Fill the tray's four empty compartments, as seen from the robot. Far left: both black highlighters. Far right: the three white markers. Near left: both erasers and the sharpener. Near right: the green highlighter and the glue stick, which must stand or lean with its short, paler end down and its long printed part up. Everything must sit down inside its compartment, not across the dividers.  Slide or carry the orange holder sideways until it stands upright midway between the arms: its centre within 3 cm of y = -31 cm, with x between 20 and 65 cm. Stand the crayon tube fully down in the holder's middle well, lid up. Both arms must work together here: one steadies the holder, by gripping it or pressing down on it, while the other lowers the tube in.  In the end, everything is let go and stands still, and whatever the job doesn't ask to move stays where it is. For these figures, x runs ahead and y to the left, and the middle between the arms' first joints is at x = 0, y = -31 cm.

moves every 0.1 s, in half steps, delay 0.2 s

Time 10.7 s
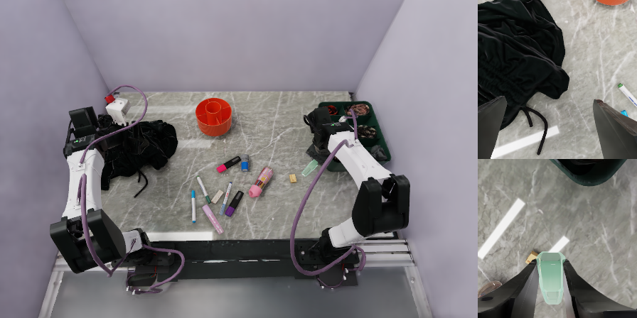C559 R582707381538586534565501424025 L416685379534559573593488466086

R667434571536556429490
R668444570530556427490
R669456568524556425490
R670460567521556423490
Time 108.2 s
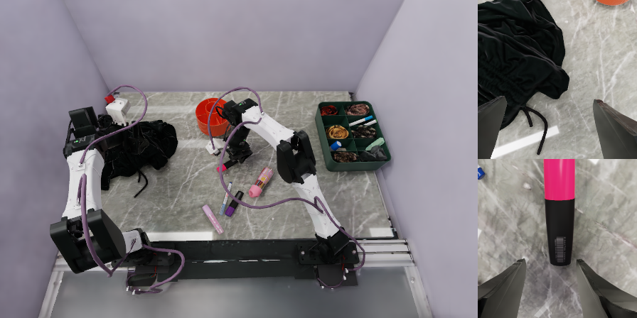C559 R498733382474592471440508580052 L416685379534559573593488466086

R499498512512500504500
R499492512513500502500
R500490510510500503500
R501492508509500502500
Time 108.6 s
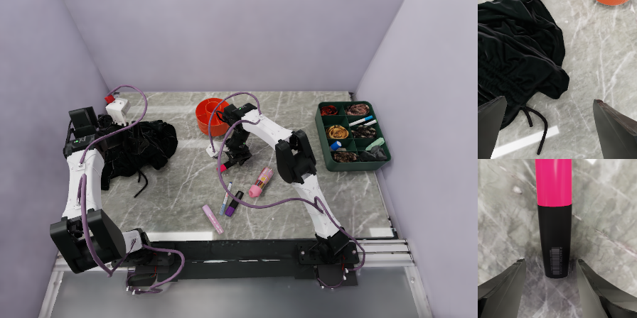C559 R498737383473592473440506580052 L416685379534559573593488466086

R502488507509500502500
R502494504507500500500
R503498502507500500500
R505496504507500500500
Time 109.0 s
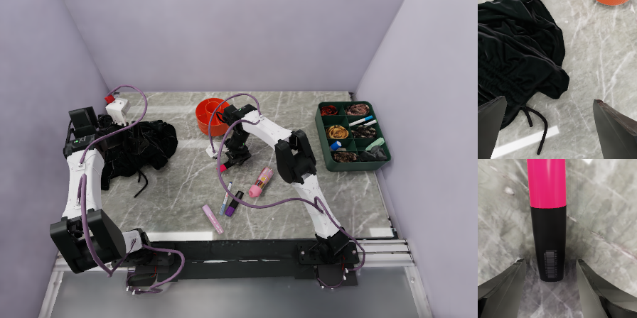C559 R497738384472592474440504580052 L416685379534559573593488466086

R506496502506500499500
R506496502
R504496501
R506496502
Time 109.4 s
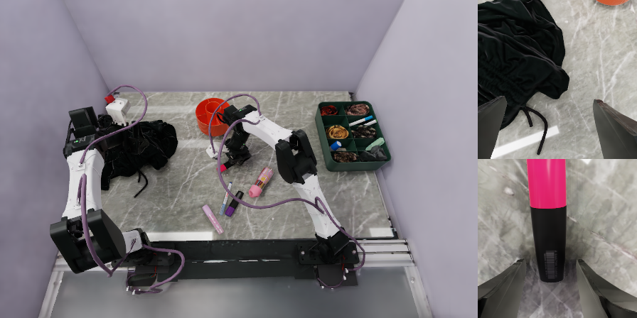C559 R497738384472592475440503580052 L416685379534559573593488466086

R506496502
R506496502
R506496502
R503496502
R503496502
R500496500
